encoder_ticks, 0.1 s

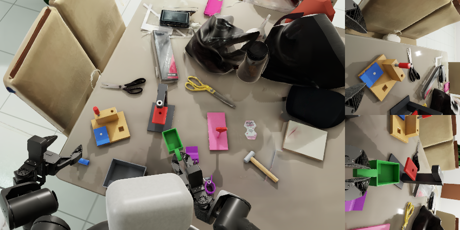R joints 10 -47 37 -143 -41 30 -38, 368 -62 81, 81 35 -46, 40 -92 0, 16. L joints 19 11 28 -155 -15 74 -55, 379 338 143, 79 -21 -58, -27 -96 -3, 92. Camera 32 -48 1164, 42 2 -91, 7 -100 1
2159,1514,2467,425,1578,2388,1616,16,2268,2171,2366,287,1881,2891,1421,92

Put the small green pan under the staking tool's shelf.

2155,1519,2475,438,1592,2376,1629,0,2268,2171,2366,287,1881,2891,1421,92
